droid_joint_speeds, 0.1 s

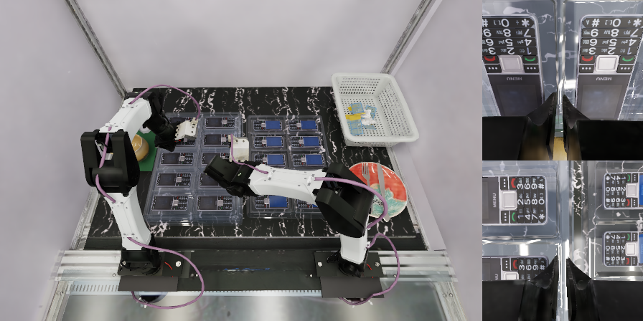R joints 62 111 78 -30 39 52, 283 36 77, 73 0 -68, -1 -100 -1, 4. L joints 0 118 96 -68 20 90, 394 279 77, 1 -34 -94, -100 0 -1, 4. Camera -122 9 856, 51 2 -86, 1 -100 -2

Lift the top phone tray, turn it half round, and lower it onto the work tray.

[0.00, -0.04, 0.13, -0.20, -0.01, -0.01, 1.00, 0.00, -0.02, 0.17, -0.20, 0.00, -0.06, 1.00]
